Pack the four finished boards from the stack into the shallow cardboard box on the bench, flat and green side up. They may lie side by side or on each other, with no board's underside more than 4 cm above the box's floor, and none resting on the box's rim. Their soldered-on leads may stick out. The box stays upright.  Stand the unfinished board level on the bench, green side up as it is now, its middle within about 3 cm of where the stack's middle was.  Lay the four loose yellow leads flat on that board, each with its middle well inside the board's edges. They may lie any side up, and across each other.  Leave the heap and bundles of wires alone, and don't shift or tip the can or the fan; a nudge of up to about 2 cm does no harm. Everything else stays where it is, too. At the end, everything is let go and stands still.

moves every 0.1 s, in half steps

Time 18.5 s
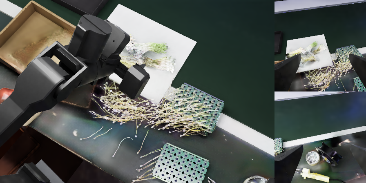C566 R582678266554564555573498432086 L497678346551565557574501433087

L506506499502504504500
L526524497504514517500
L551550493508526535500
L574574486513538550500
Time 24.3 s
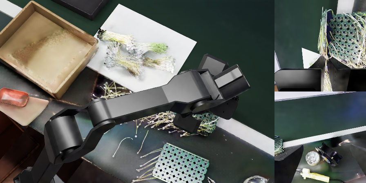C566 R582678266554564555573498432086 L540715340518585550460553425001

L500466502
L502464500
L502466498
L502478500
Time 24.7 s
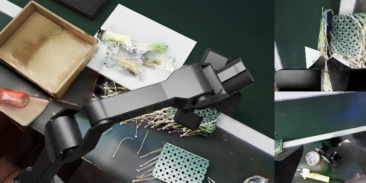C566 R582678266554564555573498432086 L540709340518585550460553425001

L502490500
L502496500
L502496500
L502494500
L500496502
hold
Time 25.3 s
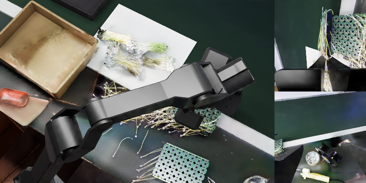C566 R582678266554564555573498432086 L540708340519585550460553425001

hold
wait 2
L495502508500498500499
L478500532500490498499
L453498565498478498499
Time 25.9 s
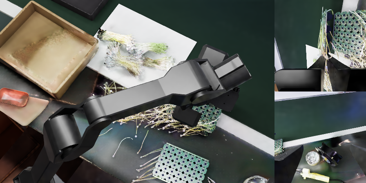C566 R582678266554564555573498432086 L538708344517585551463553424001

L425498595498466500499
L401496614496456498499
L374500625496448498499
L349498629496440498499
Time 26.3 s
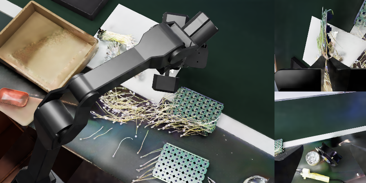C566 R582678266554564555573498432086 L517708367501586552490552415001

L328498622496436498499
L309498610494434495499
L297498593496434496500
L291498574496434496500
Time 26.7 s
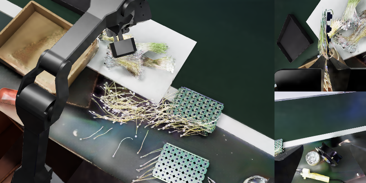C566 R582678266554564555573498432086 L484707386483587546526549417001

L293496552498434496500
L302496531498438496500
L320500511498444496500
L343498499498452498500
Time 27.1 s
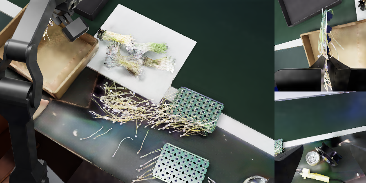C566 R582678266554564555573498432086 L441707394466588532562547438001

L372498492498460498500
L409498490500470498500
L447500492500482498500
L480500496500494500500
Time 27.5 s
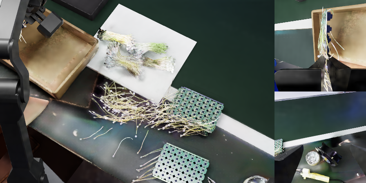C566 R582678266554564555573498432086 L425706392462589525573546450001

hold
hold
hold
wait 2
L493510505
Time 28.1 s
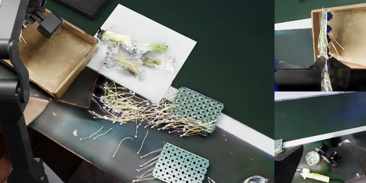C566 R582678266554564555573498432086 L425707392462589526573546450001

L491520509
L489520511
L489522509
L491524511
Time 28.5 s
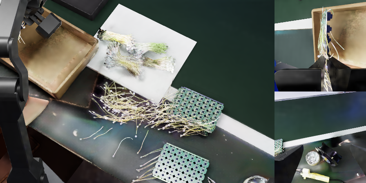C566 R582678266554564555573498432086 L423711394461589526573546450001

L491524509
L491522511
L489522511
L491522511
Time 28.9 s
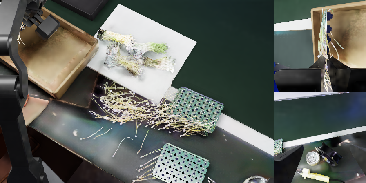C566 R582678266554564555573498432086 L421715396461589526573546450001

L491522509
L489524511
L491522509500498500500
L489524509
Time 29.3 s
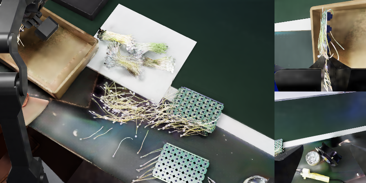C566 R582678266554564555573498432086 L419719398461589525573546450001

L489524509
L491520507
L493514505
L493514505
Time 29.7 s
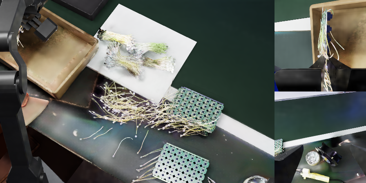C566 R582678266554564555573498432086 L417723399461589525574546451001

L493518505
L491518505
L496510504500500500530
L500504502500500500530
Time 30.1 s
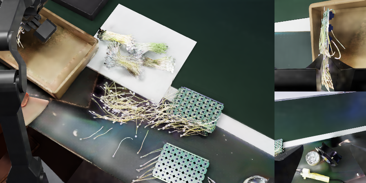C566 R582678266554564555573498432086 L416725400461589526574547451007

L500502500500500500523
hold
hold
hold
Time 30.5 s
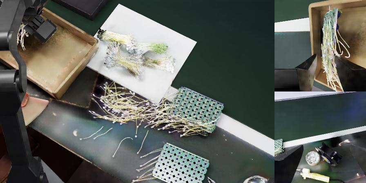C566 R582678266554564555573498432086 L416725400461589526574546451029

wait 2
L504510496
L511520493
L513526491
L511528493
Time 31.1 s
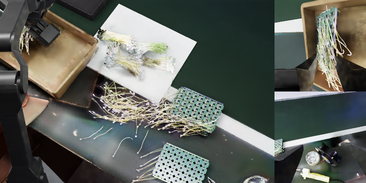C566 R582678266554564555573498432086 L419729399461589526573546450029

L509528493
L507530493
L507528493
L509528493
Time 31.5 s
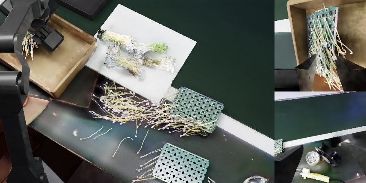C566 R582678266554564555573498432086 L420734397461589526573546450030

L509526495
L509528495
L509528495
L506530497
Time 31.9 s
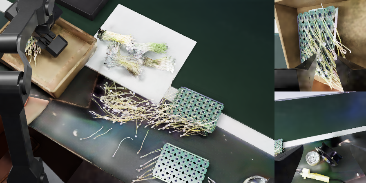C566 R582678266554564555573498432086 L422740396461589526573547450030

L504526496
L502522498
L507504495
L513488491
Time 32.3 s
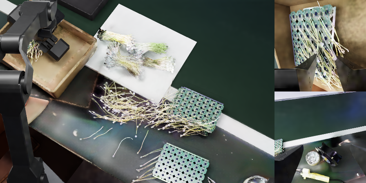C566 R582678266554564555573498432086 L423742395461588526573547450030

L513476491
L509472495
L504476496
L500476498
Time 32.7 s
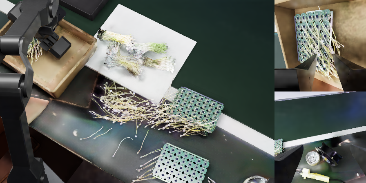C566 R582678266554564555573498432086 L425737394461588526573547450030

L502474498
L500468500
L500474500
L500474498
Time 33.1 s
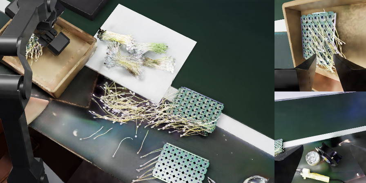C566 R582678266554564555573498432086 L425732394461588526573547450030

L500472498
L500470500
L500470500
L500470500
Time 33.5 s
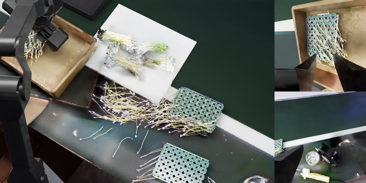C566 R582678266554564555573498432086 L425726394461588526573547450030

L500482498
L500496500
hold
hold
L510502501498502498500
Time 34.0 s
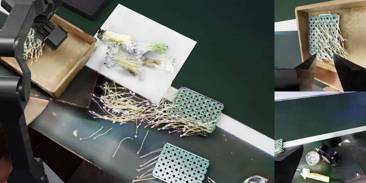C566 R582678266554564555573498432086 L425724394461588526573547450030

L538502502500510498500
L576502502502520500500
L613504496502532502500
L642504487502540502500
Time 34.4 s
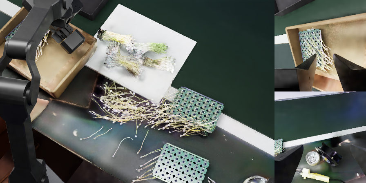C566 R582678266554564555573498432086 L442725394466588532564547440030

L666506474502548502500
L684508457504554502500
L694508436504560500500
L696508414504562500500
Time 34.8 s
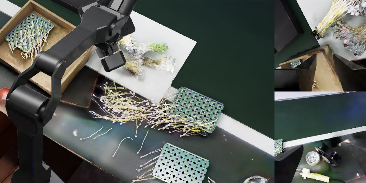C566 R582678266554564555573498432086 L478727383480587545536549421030

L693508390504564500500
L681510373506564501500
L660508358506562501500
L639508352506560501500
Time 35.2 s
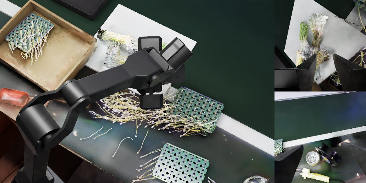C566 R582678266554564555573498432086 L512728357502585552499552415030

L616508352504556498500
L594508357504552498500
L572506373504544498500
L552504391502536498500
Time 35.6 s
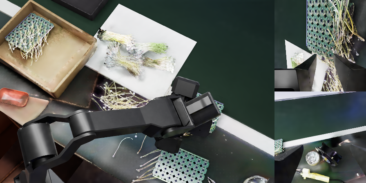C566 R582678266554564555573498432086 L529730330521584550471555421030

L535502419502526498500
L517502454502516500500
L506502483500506500500
hold
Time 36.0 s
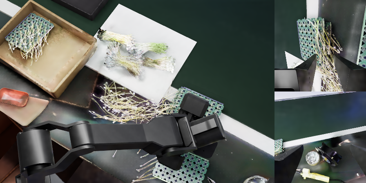C566 R582678266554564555573498432086 L532730321526583549463555425030

hold
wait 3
L508506505
L515514510
L515514510502500500500
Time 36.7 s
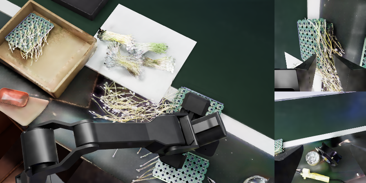C566 R582678266554564555573498432086 L534732323526583549464555425030

L515516510
L519516510502498498500
L517514510
L513514511
